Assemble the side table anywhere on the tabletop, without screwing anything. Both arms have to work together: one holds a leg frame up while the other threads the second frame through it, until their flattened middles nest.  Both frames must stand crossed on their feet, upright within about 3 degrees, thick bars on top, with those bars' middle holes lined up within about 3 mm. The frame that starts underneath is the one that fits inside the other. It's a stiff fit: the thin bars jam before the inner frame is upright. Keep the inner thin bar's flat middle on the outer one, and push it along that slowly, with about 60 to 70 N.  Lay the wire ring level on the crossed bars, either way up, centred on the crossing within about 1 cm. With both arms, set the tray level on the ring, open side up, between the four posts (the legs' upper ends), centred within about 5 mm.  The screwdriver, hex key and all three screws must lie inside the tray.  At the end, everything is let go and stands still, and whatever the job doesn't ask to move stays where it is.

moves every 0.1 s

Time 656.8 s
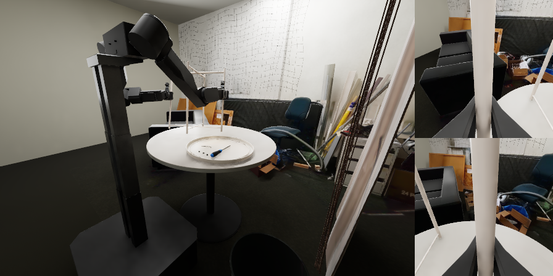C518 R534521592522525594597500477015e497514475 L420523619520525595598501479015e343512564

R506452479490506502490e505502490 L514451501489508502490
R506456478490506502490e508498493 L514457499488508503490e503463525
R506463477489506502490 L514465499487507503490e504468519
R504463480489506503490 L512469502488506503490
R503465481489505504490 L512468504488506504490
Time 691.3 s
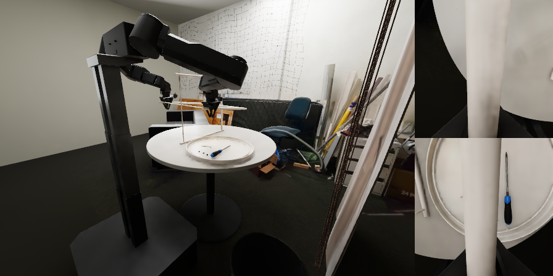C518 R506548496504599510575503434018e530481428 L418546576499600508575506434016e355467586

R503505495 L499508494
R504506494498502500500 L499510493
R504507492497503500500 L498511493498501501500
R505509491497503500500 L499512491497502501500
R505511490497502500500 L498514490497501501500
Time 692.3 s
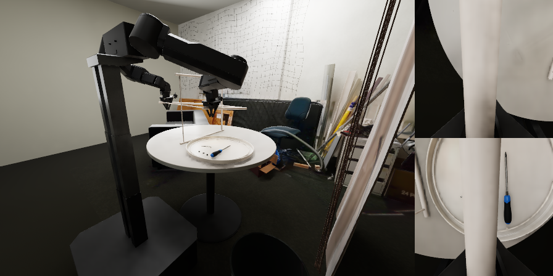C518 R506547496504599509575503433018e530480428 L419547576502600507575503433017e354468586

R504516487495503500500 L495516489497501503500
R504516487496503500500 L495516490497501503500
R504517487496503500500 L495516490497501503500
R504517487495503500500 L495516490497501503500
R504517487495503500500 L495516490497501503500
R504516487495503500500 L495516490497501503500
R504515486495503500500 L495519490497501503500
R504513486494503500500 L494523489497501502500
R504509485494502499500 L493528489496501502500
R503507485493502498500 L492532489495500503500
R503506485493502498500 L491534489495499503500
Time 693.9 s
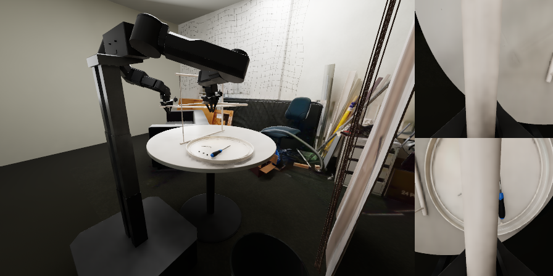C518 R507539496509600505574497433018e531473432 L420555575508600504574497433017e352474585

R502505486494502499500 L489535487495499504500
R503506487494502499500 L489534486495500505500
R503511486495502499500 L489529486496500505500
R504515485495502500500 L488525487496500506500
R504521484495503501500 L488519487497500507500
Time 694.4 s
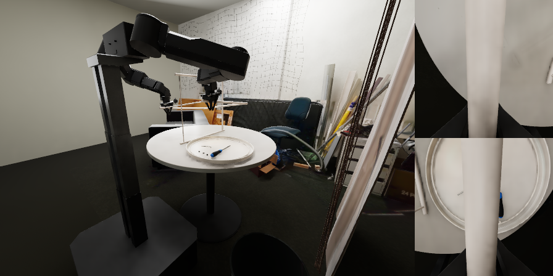C518 R506537496510599504575495434018e532471434 L420557575509600503574496433017e352475584

R504526484496503502500 L488515488497500507500
R505531483496503502500 L489510488498501506500
R504534482496504503500 L488506490499501506500
R500500500500500500500 L500500500500500500500
R500500500500500500500 L500500500500500500500
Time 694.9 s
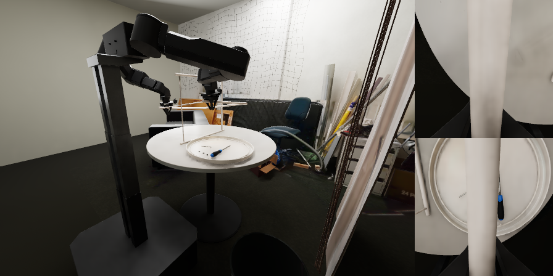C518 R507536497510599508576497435018e532471432 L419557574505600503575498434017e353475585

R502501501 L500504500
L502503499
L502503499
L501502499
L501502499
R501503498499501500500 L499506499499500501500
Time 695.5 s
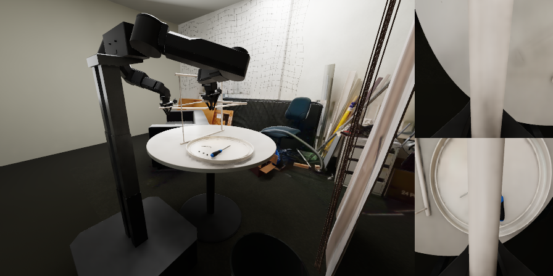C518 R507537497510599508576497435018e532472432 L419558574505600503575499434017e353475585

R500509496 L496512498499499502500
R500513494497501501500 L493518497499499503500
R499519490496501502500 L491523496498499504500
R500522487494502502500 L491524494498499504500
R502525484493504502500 L491523492498499504500
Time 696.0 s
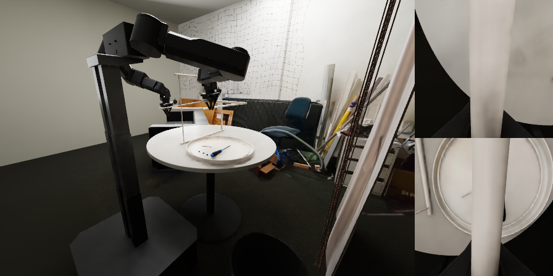C518 R506536498510599509577498436018e532472432 L418558575504600503575499434016e353475585

R503528481492504502500 L492519491498499504500
R504531479492505502500 L493515490498500504500
R505538477492506503500 L495507489499501504500
R506545474492506504500 L497501489499501504500
R506548473492506505500 L498497489499502503500
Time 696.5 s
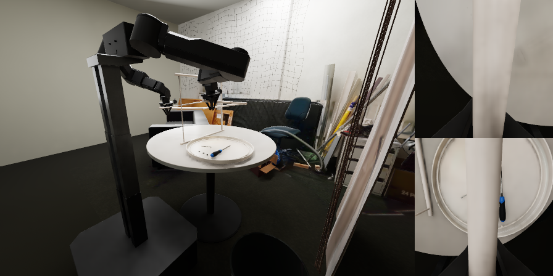C518 R507537498509599510576499436018e532473431 L418558574501600503576501436016e354475585

R508562471492506505500e493531481 L502492491500503502500
R508571467491508506500e491536479 L506488493502503501500
R504568462488509507500 L507493493501503500500
R507580465489509507500e490542480 L504501494
R498579452483511509500 L506500496
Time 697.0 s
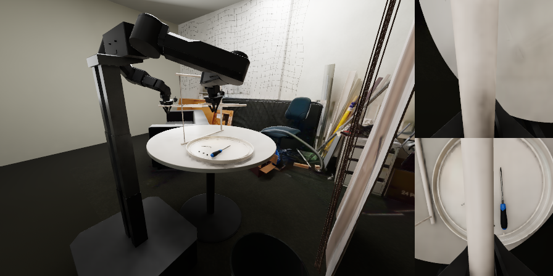C518 R511540499510599514575502434019e531476428 L419554573501600505575503434017e356473586

R494566461486505507500e492529489 L500512496
R492565458484506508500 L500512495
R492575455483505507500e491533491 L502520495e505513498
R489566454483506508500 L501512495
R500500500500500500500 L500500500500500500500
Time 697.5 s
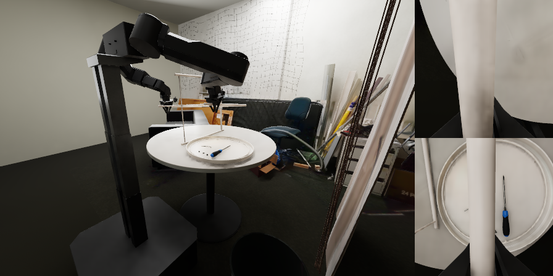C518 R512541502510598519575505435018e531477428 L419553573501600505575503434017e355473585

R500500500500500500500 L500500500500500500500
R500494500 L499509500
R500495500 L499509500
R501497501 L498507500
R501500499 L499504500
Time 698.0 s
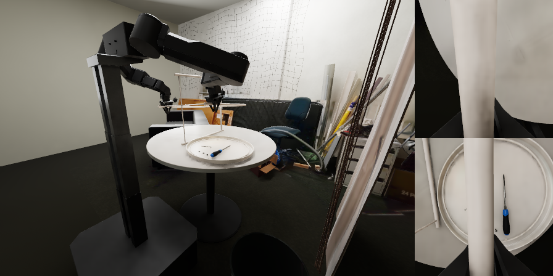C518 R512540502510598519576505435018e531477428 L418554573501600505575502434017e355474585

L499503500
L500503500
R501504498 L500499500
R501508497499500501500 L500496500
R501510495 L503492500501500500500
R503513492497500502500 L506489499
R504516488495501502500 L510488498502501498500
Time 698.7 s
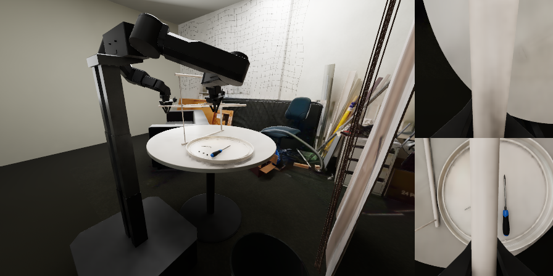C518 R512541502509598519577505436018e531477427 L418554573499600505576504436017e356473585

R504518485494501502500 L514488496502501498500
R503518483493501503500 L513490495
R502519481492501503500 L514491494501501497500
R501518480492501503500 L512495494500501497500
R500517479491501502500 L511499494499501497500
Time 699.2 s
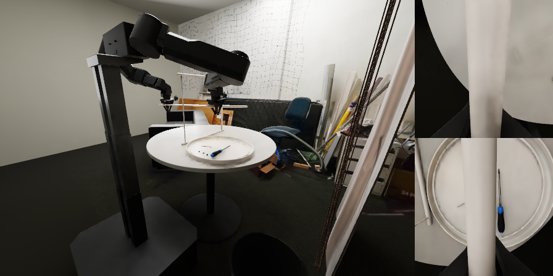C518 R515544499508599513576502435018e531476426 L421551572501600507577504436017e358473586

R498516480492500502500 L507502495
R498515483493500502500 L504505494
R498516483494501502500 L501507494498500500500
R499518483494501502500 L499509493
R498519482494501502500 L497511493498500502500
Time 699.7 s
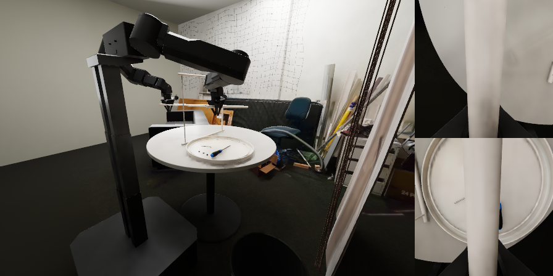C518 R514545497507599510577501436018e531476426 L422550572503600507577502436017e358474586

R498521481493502502500 L495513493498500503500
R498521481493502502500 L496513493498500503500
R498520482494502502500 L496513493498500503500
R497520482494502502500 L496513493498500503500
R497520481493502502500 L496512493498500503500
R497520481493502502500 L496512493498500503500
R497520482494501502500 L495513493498500503500
R497520482494501502500 L495513494498500503500
R497521482494501502500 L495512494498500503500
R497524481494501503500 L495511493498500503500
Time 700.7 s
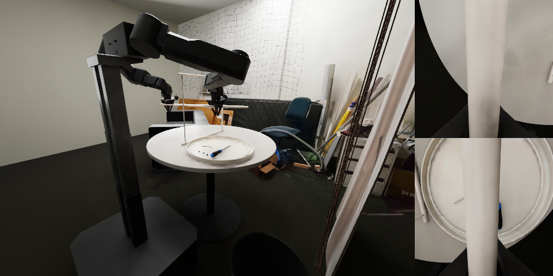C518 R515545497507599510577501436018e531476426 L423550572503600507577502436017e358474586

R496527480493502503500 L494510493498500504500
R496532479493503504500 L493507493499500505500
R495538479493502504500 L493505493499501505500
R494541479494502505500 L492502494499501505500
R493541480494502505500 L490502495500500505500
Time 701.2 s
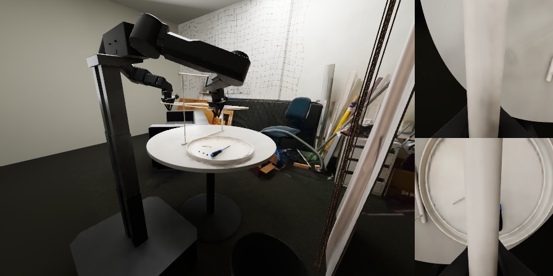C518 R515548496506599511577502436018e531477425 L423548571501600507577503436017e360472586

R492541480494503505500 L490502496500500505500
R492541481494503505500 L490502495500501506500
R491539481493502505500 L491504495500501505500
R492537481493502504500 L491507494500501505500
R492531482493502503500 L489512495499500504500
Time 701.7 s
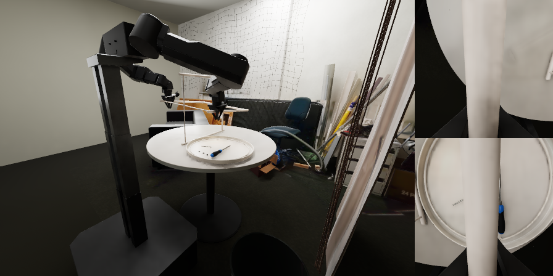C518 R515552496504599512576505436018e530480423 L424543571500600509576506436017e362469587

R492527482493502503500 L489516495498500504500
R492521482492501502500 L488523495498499503500
R492515482492501502500 L488528496497499502500
R493510482492500501500 L487534495496499503500
R493508482492500500500 L485536496496498504500
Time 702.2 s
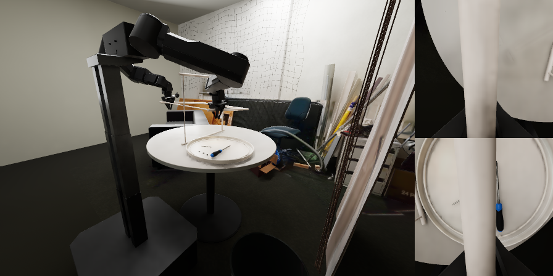C518 R516549496505599510575503434018e530478424 L424546571503600508576503435016e360471586

R493507482491500500500 L486537496496498504500
R492507483492499500500 L486537496496497503500
R492507483492499500500 L485536496496497504500
R491507483492499500500 L485536496496497504500
R491508483491499501500 L486536496496497504500
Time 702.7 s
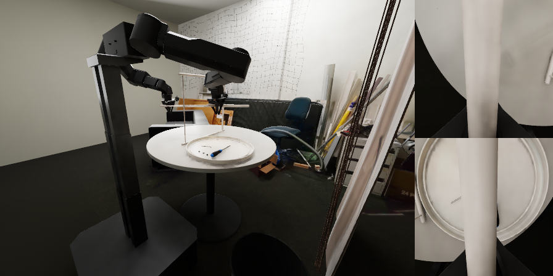C518 R516543495509599506575497434017e531474427 L425553571507600506576499435016e358476585

R500500500500500500500 L500500500500500500500
R500500500500500500500 L500500500
L501497500
L501496500
L502496501
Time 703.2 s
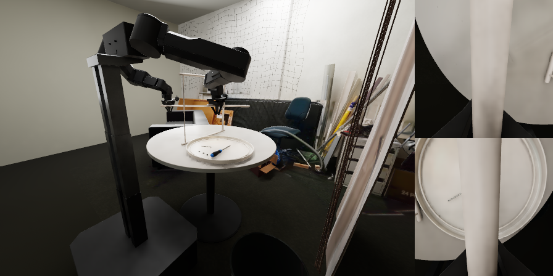C518 R515544494509600504575496434017e532473427 L424552571505600505576499435016e358476585

L502497501
L502497501
R499503499 L500500500
R498506497499500501500 L499503500
R498508496 L497505499499500501500
R497510494498501502500 L496507498
R496513492497501502500 L495509498
R495515491496501503500 L493512497498499502500
R495518490497500503500 L493510497498499502500
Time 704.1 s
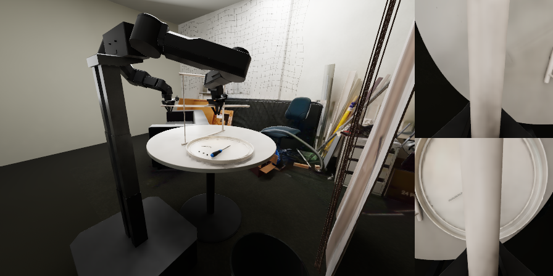C518 R515544494508600504576496435017e531473427 L424552571506600505576499435016e358476585

R495521490497500503500 L492508497499499503500
R494527488497501503500 L492504497499499504500
R494533486497502504500 L491500497500499504500
R494537485496502505500 L491498498501500504500
R494539485495501505500 L491498496500501505500
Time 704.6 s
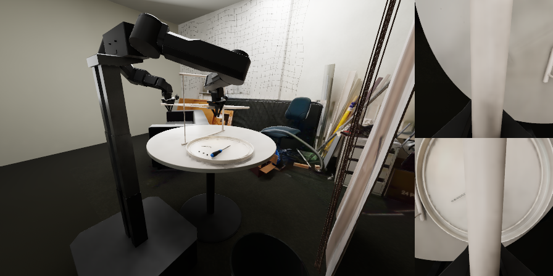C518 R515547495505600508576501435018e531476425 L424549571505600506577500436016e358474586

R493539486496501504500 L491498496500500505500
R494538486496502504500 L491497496501500505500
R494538486496502504500 L491498495501501505500
R494538486495502504500 L491498495500501505500
R494535486495502503500 L491501495500500505500
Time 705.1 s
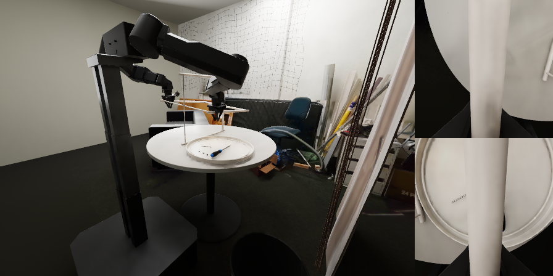C518 R514554495502599510576505435018e530480423 L425542571502600509576504435017e361469587

R493532487495502503500 L491504495500500505500
R493526488495501503500 L489510496499500504500
R493522488494501502500 L489514496498500503500
R494515487494501501500 L488521496497500503500
R494510488493500500500 L487526497497499502500
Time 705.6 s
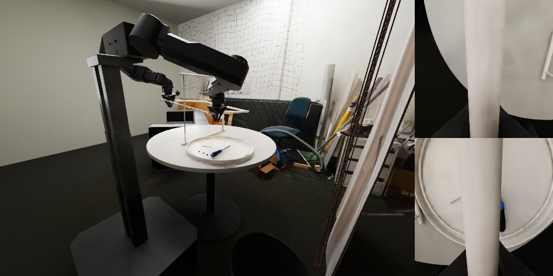C518 R515554494502600509575504434018e530481423 L425542571503600509575503434017e361469587

R495504488494500499500 L487532497497498503500
R495502488494499499500 L487535496496498503500
R495502487494499499500 L487535496496498503500
R496502486493499499500 L488535495496498503500
R495502486493499499500 L489535495495498503500
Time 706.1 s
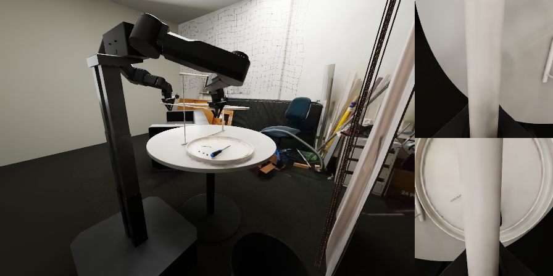C518 R515547494505600506575500434018e531477425 L425549571507600506575499434016e358474586

R495502487493499499500 L489535494495498503500
R494502488494499499500 L489534495496497503500
R495501488494499499500 L489535494496498503500
R500500500500500500500 L500500500500500500500
R500500500500500500500 L500500500500500500500
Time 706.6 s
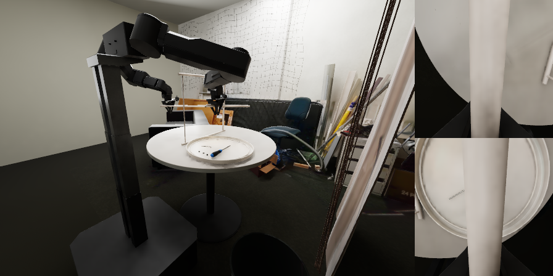C518 R514544494507600503576496435018e531473427 L425553571508600505576497435016e356477585

R500502496 L503495499
R499502497 L502495500
R500501498 L502495501
L502495500
R499504498 L501498499
R499507496 L499501499500500500500
R498509495498500501500 L497503498
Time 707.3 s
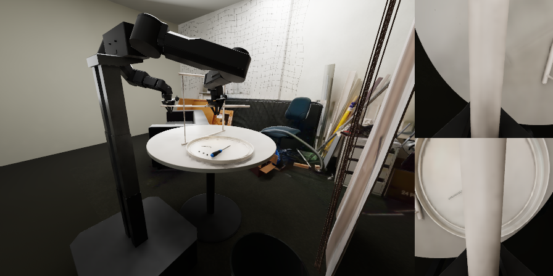C518 R514544494507600503575496434018e531473427 L425553571509600505576496435016e357477585

R498510494 L497503498500500502500
R497513493 L495505498
R497514492497501501500 L494507497499500503500
R497517492498500502500 L493505497499500503500
R496519493 L492504497500500504500
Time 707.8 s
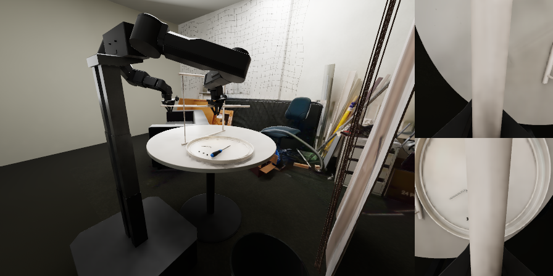C518 R514544494507600504576497435018e531474427 L425552571508600505576497435016e357476585

R496525492498501503500 L492500497500500504500
R496530490498501503500 L491497497500500505500
R496533490498502503500 L492495496501500505500
R496533489497502504500 L492496496501500505500
R495533489497501504500 L492496496501500504500
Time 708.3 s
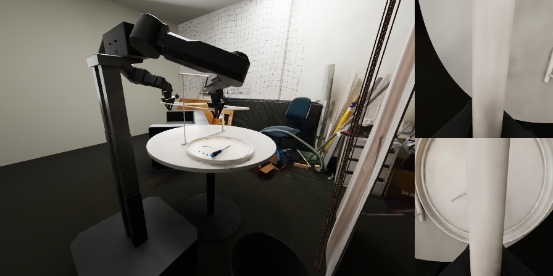C518 R514550495505600508576502435018e530478425 L424547572504600507577502436016e359472586

R495533489497501503500 L492496496501501504500
R495533489497502503500 L493496496500501504500
R494534489496502504500 L493496496500501505500
R493531489496502504500 L493498496500500504500
R494528489496502503500 L493501496500500504500
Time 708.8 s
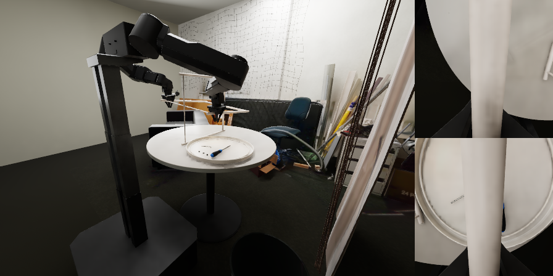C518 R514555495502600509575504435018e529481424 L425542571502600509576505435017e361468587

R493522490496501502500 L491507497500500503500
R493518490495500502500 L492511498
R493512490495500501500 L491517497498500502500
R494506490494500500500 L490523497497499501500
R495501490494499499500 L489528497497498501500
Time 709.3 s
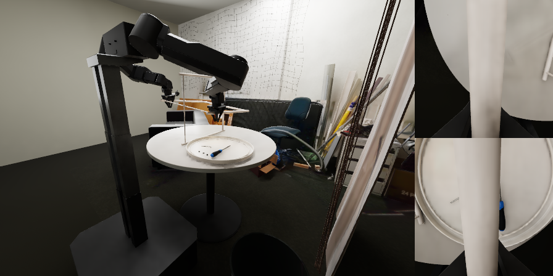C518 R514554495503600508575503433018e530481424 L425543571504599509576503435017e360469587

R495499490495499499500 L489531497496498502500
R496498489495499499500 L490531496496499502500
R500500500500500500500 L500500500500500500500
R500500500500500500500 L500500500500500500500
R500505494 L507490500501503497500
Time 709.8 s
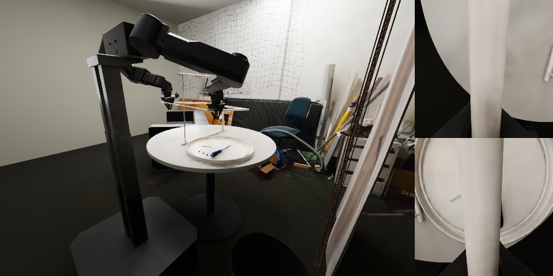C518 R514551494504600506575501434018e530479425 L424546571504600508576502434017e358471586

R500504495 L505492500
R499503496 L504492500
R499503497 L504493500
R499503497 L504493500
R500503497 L504493500
R499506496 L502496500
R499509495498500501500 L500500500500500500500
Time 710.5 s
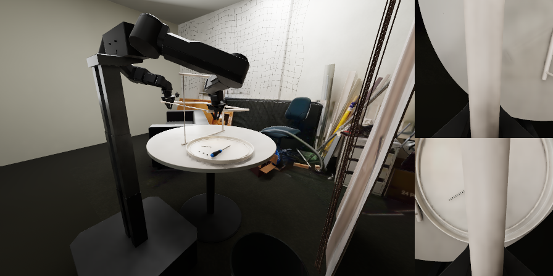C518 R514552493504600505575501434018e530479425 L425545571505600508575501434017e358471586

R498510495 L496504500500499502500
R498511495 L495507500500499503500
R497514494 L494508499499499503500
R496516493498499501500 L492510499499498504500
R495518491497500502500 L490513499499498504500
